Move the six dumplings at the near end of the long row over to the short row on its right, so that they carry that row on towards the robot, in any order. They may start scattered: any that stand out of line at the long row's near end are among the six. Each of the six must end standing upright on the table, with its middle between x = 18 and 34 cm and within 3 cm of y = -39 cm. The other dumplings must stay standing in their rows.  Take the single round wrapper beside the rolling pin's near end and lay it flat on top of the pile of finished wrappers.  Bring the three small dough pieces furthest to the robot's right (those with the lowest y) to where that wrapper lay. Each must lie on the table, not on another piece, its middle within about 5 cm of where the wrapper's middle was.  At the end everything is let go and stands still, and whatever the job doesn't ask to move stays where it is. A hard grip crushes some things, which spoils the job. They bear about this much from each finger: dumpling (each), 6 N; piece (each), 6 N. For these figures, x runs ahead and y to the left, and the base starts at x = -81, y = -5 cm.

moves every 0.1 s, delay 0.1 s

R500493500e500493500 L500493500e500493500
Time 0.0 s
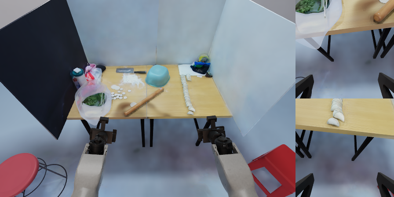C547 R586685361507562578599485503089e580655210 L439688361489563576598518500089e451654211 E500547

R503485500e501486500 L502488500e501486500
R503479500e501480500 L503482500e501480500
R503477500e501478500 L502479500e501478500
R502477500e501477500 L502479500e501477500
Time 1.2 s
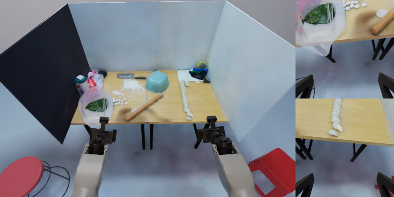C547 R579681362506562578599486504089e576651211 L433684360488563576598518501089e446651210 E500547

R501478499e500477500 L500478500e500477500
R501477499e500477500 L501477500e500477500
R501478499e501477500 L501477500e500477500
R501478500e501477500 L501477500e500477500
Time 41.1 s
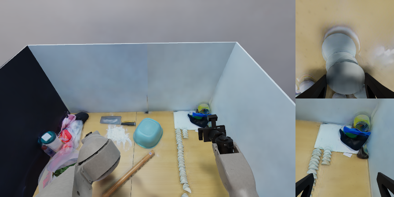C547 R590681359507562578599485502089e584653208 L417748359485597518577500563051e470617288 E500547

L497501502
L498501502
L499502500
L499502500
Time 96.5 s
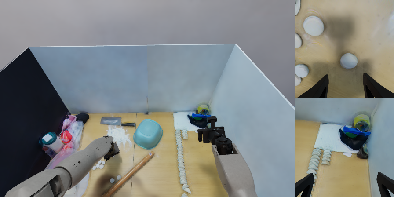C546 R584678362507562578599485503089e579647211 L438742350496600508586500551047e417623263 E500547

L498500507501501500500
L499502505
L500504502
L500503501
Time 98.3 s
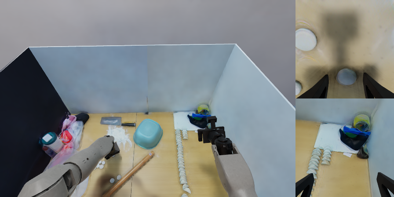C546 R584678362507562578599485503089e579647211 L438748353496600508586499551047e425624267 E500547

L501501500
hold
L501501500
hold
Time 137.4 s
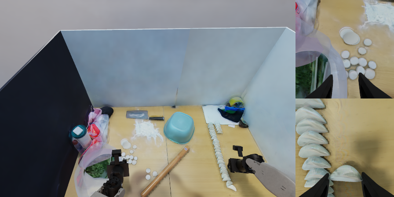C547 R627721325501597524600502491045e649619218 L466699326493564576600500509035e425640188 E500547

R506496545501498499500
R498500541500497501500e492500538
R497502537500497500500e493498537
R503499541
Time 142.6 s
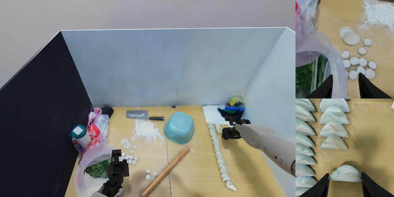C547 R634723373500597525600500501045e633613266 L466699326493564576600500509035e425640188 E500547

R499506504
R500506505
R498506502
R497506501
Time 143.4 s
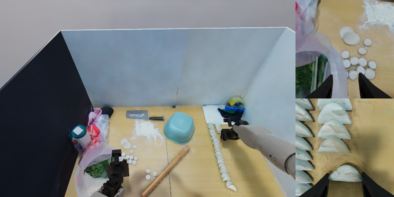C547 R634726373499597525600501501045e630614269 L466699326493564576600500509035e425640188 E500547

R498502501501500500511
R498501501501500500511e503497502
R499502500500500500506e503497503
hold
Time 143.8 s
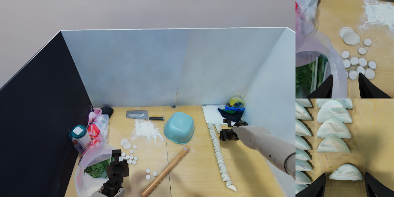C547 R634727373500597526600500501055e630614269 L466699326493564576600500509035e425640188 E500547

R500500500 B500500500
R500500500
hold
R500502499
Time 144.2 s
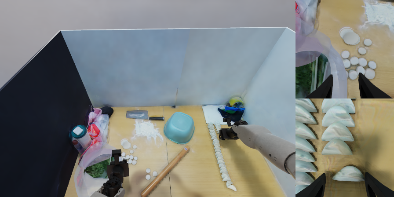C547 R633726374499596526600501501055e630613269 L466699326493564576600500509035e425640188 E500547

R500503498
R500502498
R501501499
R502499498
R504496499
R503493499
R503491499
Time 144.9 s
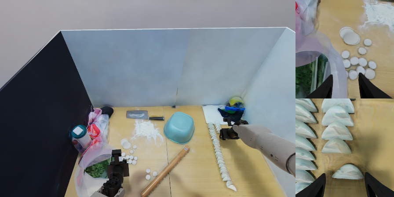C547 R634724374500597526600500502055e632612268 L466699326493564576600500509035e425640188 E500547

R500489497
R500489494500499500500
R499493483500497501507e524490485
R500497472499496500507e529489479
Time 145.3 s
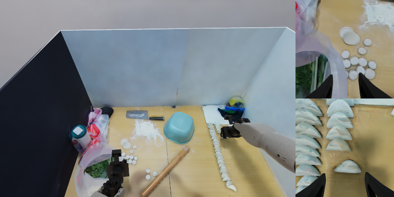C547 R632719372498596527600501504058e638610265 L466699326493564576600500509035e425640188 E500547

R501499464499495499500
R500501461500495500500
R498504462500495501500
R497506461499495500500
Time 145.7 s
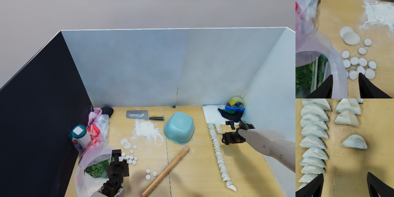C547 R631718359496596526599501511062e648606256 L466699326493564576600500509035e425640188 E500547

R495504461500495500500
R492504459500494500500
R493505457499494500500
R493505457499494500500
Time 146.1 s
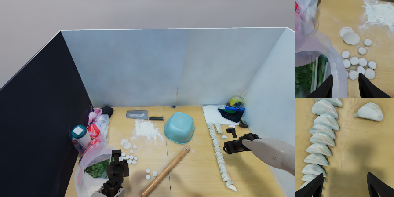C547 R628717347494596526598501518062e655602248 L466699326493564576600500509035e425640188 E500547

R492504459499494500500
R496504473499497499500
R496504473499497499500
R491503468500495500500
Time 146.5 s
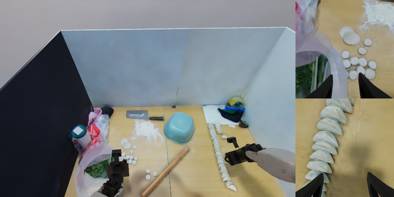C547 R626718334494597525597500525062e660598240 L466699326493564576600500509035e425640188 E500547

R487502461500494501500
R496506469499496500500
R496506470499496500500
R493503469500496500500
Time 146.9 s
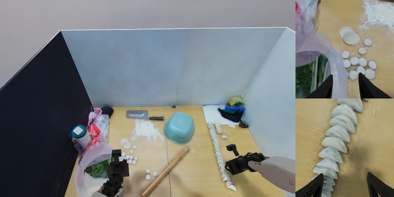C547 R622718323491597524595501531062e663595235 L466699326493564576600500509035e425640188 E500547

R488501463500495501500
R495504471499496500500
R497506473498497499500
R496504476499497500500
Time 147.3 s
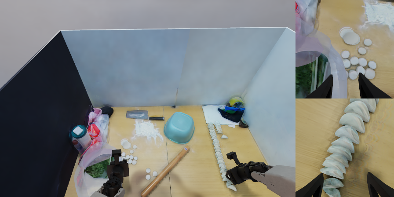C547 R619719311490597523593500537062e666592231 L466699326493564576600500509035e425640188 E500547

R493502477500497501500
R496503478500497500500
R498505482
R498505486
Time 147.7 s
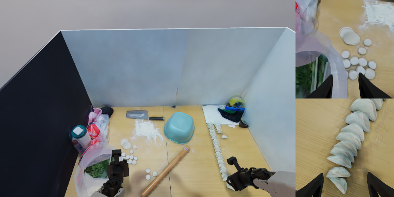C547 R617718306489597524591500541062e668591229 L466699326493564576600500509035e425640188 E500547

R498505489500499501500
R498506488
R499507488499499500500
R498506489
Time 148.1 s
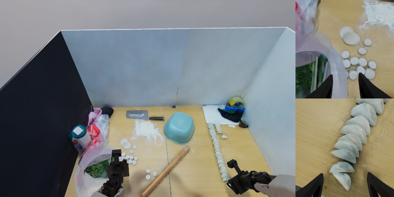C547 R617719303489596524591500542062e668590228 L466699326493564576600500509035e425640188 E500547

R498506492
R498507494
R499507495
R498506495
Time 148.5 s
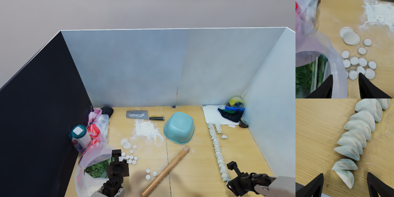C547 R616720302489596524590500543062e668590227 L466699326493564576600500509035e425640188 E500547

R499505496
R499505496
R499504496
R499504496
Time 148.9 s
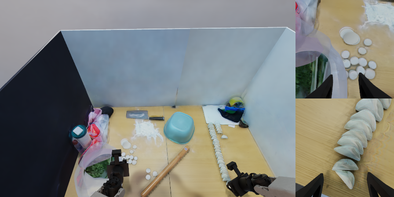C547 R616721301489596524590500543062e668591227 L466699326493564576600500509035e425640188 E500547

R498503497
R499502498
R499502500
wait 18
R501502500
R501503500
R501506501
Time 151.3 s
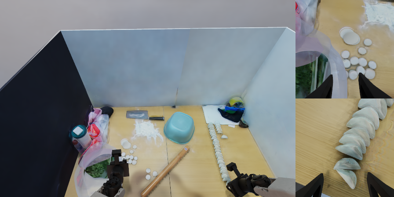C547 R616721301488597523590501543062e668591227 L466699326493564576600500509035e425640188 E500547

R500508501
R499509502
R498509502
R499506502
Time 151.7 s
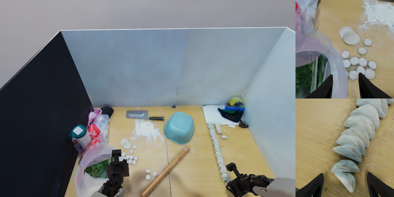C547 R616724301489597523591500542062e667592228 L466699326493564576600500509035e425640188 E500547

R498505502
R498506504
R498506504
R497505504
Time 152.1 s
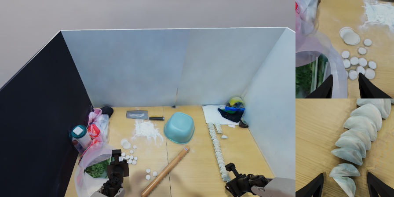C547 R616726302489597523591500542062e666594228 L466699326493564576600500509035e425640188 E500547

R498503503
R500503502
R500503501
R499503502
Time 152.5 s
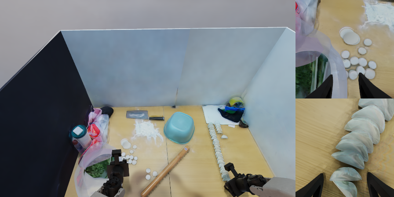C547 R616727302489597523591500542062e665595229 L466699326493564576600500509035e425640188 E500547

R499503501
R499502501
hold
hold
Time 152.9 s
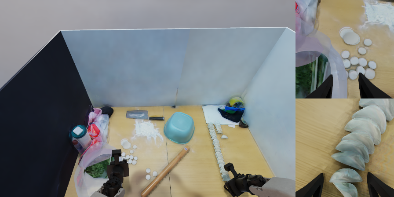C547 R616727302489597523591500542062e665596229 L466699326493564576600500509035e425640188 E500547

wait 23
R500502499
R500503499
R500503498
R500503498
R500503498
R499502499
R500502499
R500502499
R499502499
R499502499
R499502499
R500502499
R499502499
R500502500
R499502499
R500502500
R500502499
R500502499
R500502500
hold
hold
hold
R499502499
R500502499
R499502499
R500502499
R500502499
R500502499
hold
R499502500500500500479
R499502499500500500479
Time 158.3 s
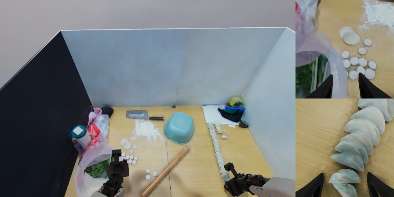C547 R615728302488597523590501543057e665596229 L466699326493564576600500509035e425640188 E500547

R502502500500501499489
R505502501
R505502502
R505502502
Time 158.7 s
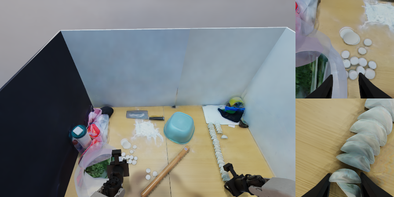C547 R614728302487596523590502543042e665596229 L466699326493564576600500509035e425640188 E500547

R505501502
R505500502
R505497502
R505494501
R505489501
R506485500
R508483502
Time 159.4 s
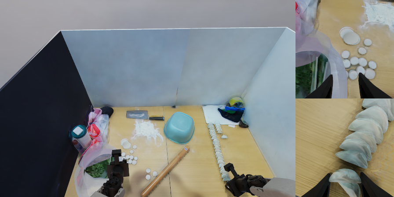C547 R615726301488597523590501543042e666594228 L466699326493564576600500509035e425640188 E500547

R509482503
R509485504
R507488504
R505494503
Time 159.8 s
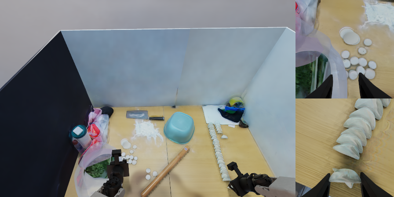C547 R617720301488597523590501543042e668590227 L466699326493564576600500509035e425640188 E500547

R503497503
R502498503
R502498503
R502498503
R502499503
R502499503
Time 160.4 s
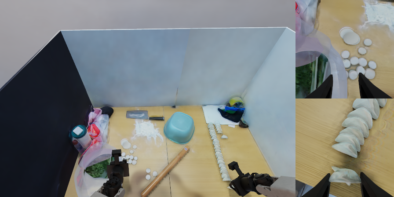C547 R618719301489597523591501543042e669589227 L466699326493564576600500509035e425640188 E500547

hold
hold
hold
hold
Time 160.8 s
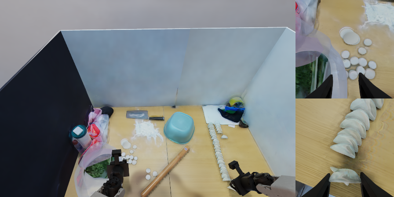C547 R618719302489597523591500542042e669589227 L466699326493564576600500509035e425640188 E500547

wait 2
R501501502
R503501504
R511501516500503500500
R517501526500505500500
R520501535501506499500
R515501537501506500500
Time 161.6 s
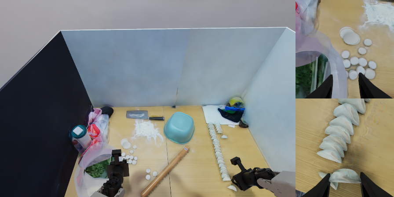C547 R624718308491597523593500538042e668590229 L466699326493564576600500509035e425640188 E500547

R511502535500506501500
R506503521500503500500
R504502524501504500500
R504503529500505500500
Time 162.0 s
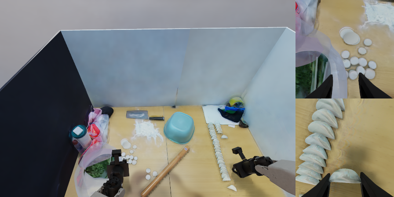C547 R629718320492597525595499531042e665593234 L466699326493564576600500509035e425640188 E500547

R505504537500506500500
R500500528501504501500
R498500528501504501500
R501503529500506501500
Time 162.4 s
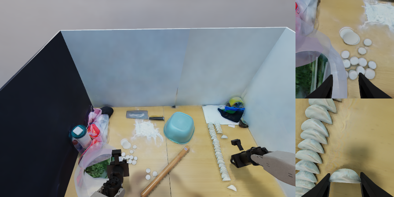C547 R631718332494596526597499524042e661597239 L466699326493564576600500509035e425640188 E500547

R503504536500507500500e482521518
R497501526501504500500
R495503525500504500500
R498507525499505500500
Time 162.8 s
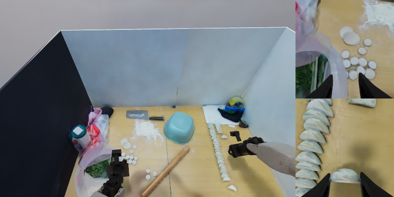C547 R632717344496596527599500516042e656602245 L466699326493564576600500509035e425640188 E500547

R501505535500506500500
R496500527501503501500
R497499529501504501500
R500503529500505501500
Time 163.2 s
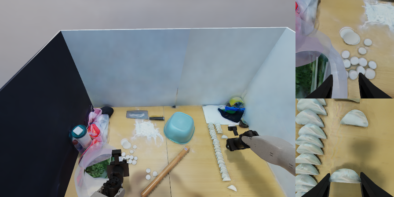C547 R632718354498597526599500510042e650606251 L466699326493564576600500509035e425640188 E500547

R503505529500506499500
R498505527501504500500
R497508521500503501500
R498510514
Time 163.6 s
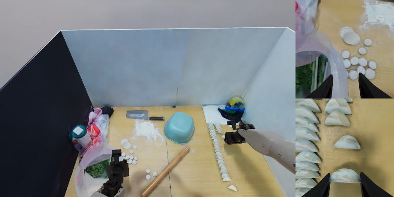C547 R633719366499596526600500502042e643609259 L466699326493564576600500509035e425640188 E500547

R500511507e491501512
R499512502e494500509
R500509503
R500504504
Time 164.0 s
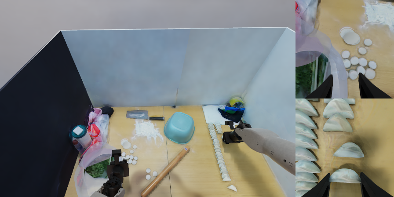C547 R634723366500597525600500502042e639609263 L466699326493564576600500509035e425640188 E500547

R499505503
R497508502
R497508501
R497506500
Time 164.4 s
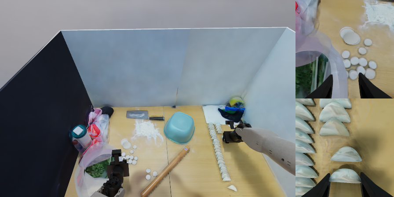C547 R634724367500597525600500501042e638610264 L466699326493564576600500509035e425640188 E500547

R498505500
R500505500
R500505500
R498505500
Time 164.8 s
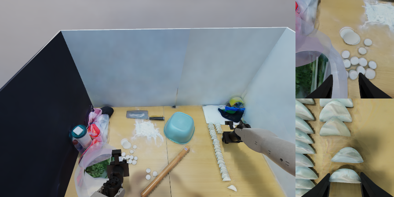C547 R634725367499597525600500501042e637610264 L466699326493564576600500509035e425640188 E500547

R498505500e500498504
R498504500501500500513e501497504
R500500503501500500513
R501499504501500500508
